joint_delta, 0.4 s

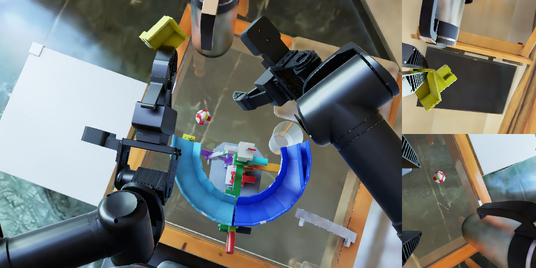R joints -44 -19 63 -82 -19 58 31, 466 5 221, 14 43 -89, 92 -40 -5, 82. L joints 5 24 -51 -102 132 -52 -43, 427 161 346, 98 13 12, -15 18 97, 3. Camera 172 16 1086, 18 6 -98, 31 -95 0

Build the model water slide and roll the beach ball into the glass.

R662527329297642434503499 L500500500500500500500497
